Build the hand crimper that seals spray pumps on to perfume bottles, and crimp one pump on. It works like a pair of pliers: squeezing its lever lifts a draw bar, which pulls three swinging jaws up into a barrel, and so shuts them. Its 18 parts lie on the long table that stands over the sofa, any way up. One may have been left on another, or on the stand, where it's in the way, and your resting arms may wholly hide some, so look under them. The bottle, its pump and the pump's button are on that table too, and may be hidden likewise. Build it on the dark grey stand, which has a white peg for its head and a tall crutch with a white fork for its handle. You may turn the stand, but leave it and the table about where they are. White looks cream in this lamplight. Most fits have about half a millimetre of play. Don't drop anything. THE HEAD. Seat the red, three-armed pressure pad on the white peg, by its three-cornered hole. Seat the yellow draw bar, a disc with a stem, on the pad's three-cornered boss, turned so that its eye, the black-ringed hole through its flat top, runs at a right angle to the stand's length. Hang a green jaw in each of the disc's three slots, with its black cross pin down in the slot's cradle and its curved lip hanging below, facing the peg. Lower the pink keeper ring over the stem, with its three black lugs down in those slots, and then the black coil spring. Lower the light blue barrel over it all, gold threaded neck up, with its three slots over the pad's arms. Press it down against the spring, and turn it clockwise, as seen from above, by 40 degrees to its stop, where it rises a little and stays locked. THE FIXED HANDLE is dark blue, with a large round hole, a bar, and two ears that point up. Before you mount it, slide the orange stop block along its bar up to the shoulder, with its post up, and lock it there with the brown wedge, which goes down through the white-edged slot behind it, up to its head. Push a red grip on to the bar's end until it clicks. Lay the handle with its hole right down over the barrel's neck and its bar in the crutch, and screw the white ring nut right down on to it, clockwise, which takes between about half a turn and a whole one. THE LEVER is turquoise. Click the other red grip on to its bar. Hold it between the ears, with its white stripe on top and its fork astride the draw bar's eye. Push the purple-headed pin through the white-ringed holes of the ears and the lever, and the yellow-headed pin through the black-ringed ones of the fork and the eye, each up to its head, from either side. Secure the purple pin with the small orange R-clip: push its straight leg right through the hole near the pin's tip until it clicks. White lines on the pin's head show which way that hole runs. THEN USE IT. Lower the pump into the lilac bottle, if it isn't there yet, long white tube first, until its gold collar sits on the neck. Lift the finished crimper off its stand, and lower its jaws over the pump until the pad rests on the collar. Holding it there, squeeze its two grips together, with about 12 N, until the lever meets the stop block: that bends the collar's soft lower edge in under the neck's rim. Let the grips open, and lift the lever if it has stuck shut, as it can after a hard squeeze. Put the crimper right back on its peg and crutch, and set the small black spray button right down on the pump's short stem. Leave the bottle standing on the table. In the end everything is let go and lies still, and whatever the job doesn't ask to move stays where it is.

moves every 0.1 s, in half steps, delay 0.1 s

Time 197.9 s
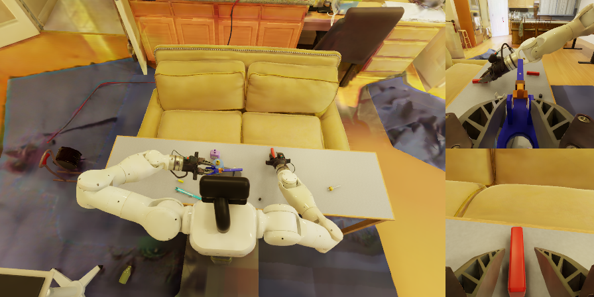C561 R580818418494549587600499507034e604747283 L489764367596530498498500400027e383692316

R497508510
R496504506
R496502502
R496500500498498500466
R496500500498498500466
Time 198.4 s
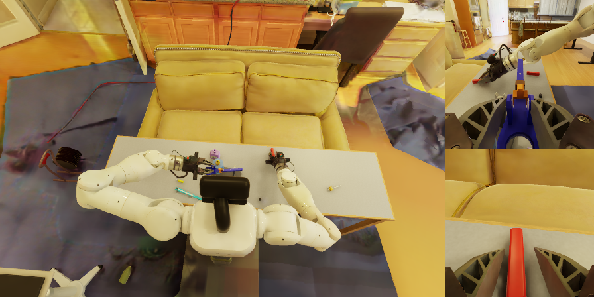C561 R580819419494550587600499507026e603748285 L489764367596530498498500400027e383692316

R500498502500500500481
R500500500500500500485
R500500500500500500485
R500500500500500500485
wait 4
R496470496500494498490 L502498502482494503490
R491440491500488494490 L504498504462490505490
R474432474503464484490 L506494504452488505490
